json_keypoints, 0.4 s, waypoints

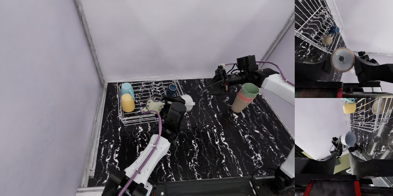R 382 -30 291, 11 93 -34, -19 -32 -93, 45. L 341 133 242, 95 -7 -30, 27 -31 91, 67. Camera -115 290 836, 64 -3 -77, -5 -100 0
{"right": {"points": [368.5, -142.4, 331.4, 388.3, -20.1, 320.8, 375.7, -40.6, 260.3]}, "left": {"points": [227.0, 142.2, 278.3, 352.6, 120.0, 281.5, 329.4, 146.8, 202.3]}}

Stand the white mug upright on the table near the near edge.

{"right": {"points": [355.4, -115.6, 353.7, 367.5, 7.9, 362.6, 355.7, -3.8, 299.2]}, "left": {"points": [205.5, 131.9, 299.9, 324.5, 106.2, 309.4, 319.9, 108.3, 264.1]}}
